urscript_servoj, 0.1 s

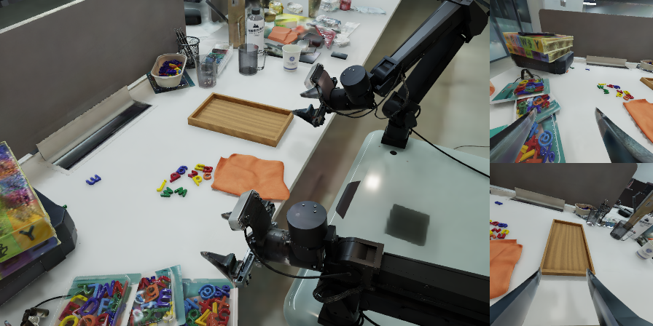R joints 54 55 18 4 52 13, 261 -185 130, 93 -7 -36, 1 -97 23, 67. L joints 5 4 0 -6 -2 -2, 242 315 132, 98 7 -20, 8 -100 5, 88. Camera 5 694 688, 33 -68 -65, -90 -43 0
servoj([0.9349, 0.9557, 0.3212, 0.0627, 0.9120, 0.2224]) # right
rq_move(59) # right
servoj([0.0798, 0.0708, 0.0013, -0.1029, -0.0292, -0.0432]) # left
rq_move(0) # left

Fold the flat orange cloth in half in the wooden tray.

servoj([0.9968, 1.1002, 0.4309, -0.0425, 0.9482, 0.3577]) # right
rq_move(63) # right
